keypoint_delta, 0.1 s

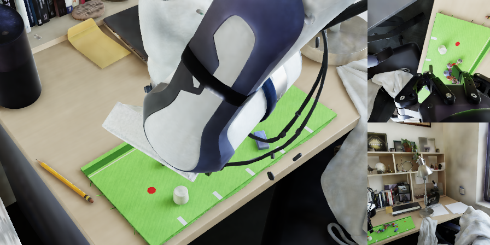R 10 605 514, 6 99 15, -80 -4 60, 52. Camera 701, -1 71 70, 100 1 0

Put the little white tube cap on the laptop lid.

R486511498502498498512502496
